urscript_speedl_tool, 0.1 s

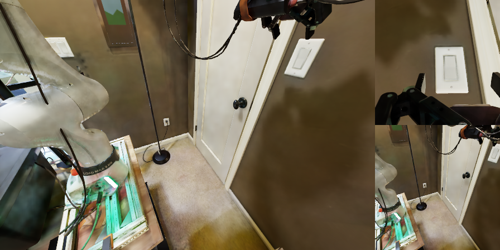R 309 3 438, 64 71 30, -43 0 90, 84. Camera 1222, -1 59 81, 100 1 0

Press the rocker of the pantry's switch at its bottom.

speedl(in_tool([-0.002, -0.002, 0.003, 0.00, 0.00, 0.00]), a=5)
rq_move(0)
